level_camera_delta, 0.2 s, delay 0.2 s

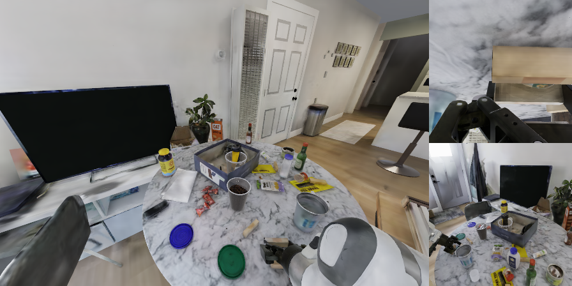R 197 512 253, 2 71 70, -100 0 2, 75. Camera 530, -1 44 90, 100 3 0

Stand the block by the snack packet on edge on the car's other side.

R501499499500500500459
